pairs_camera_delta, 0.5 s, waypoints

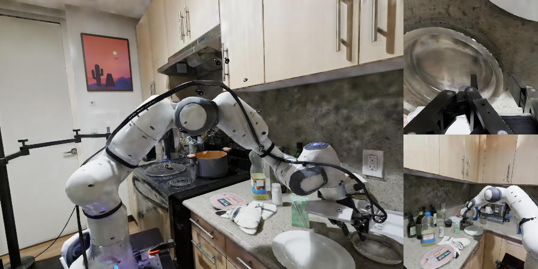R 513 336 672, 46 88 14, -48 12 87, 44. Camera 411, -6 -99 -11

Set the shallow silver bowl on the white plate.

position x=+4 y=+0 z=+1 rotation rx=-0.1 ry=-0.2 rz=-1.1 grip=+1
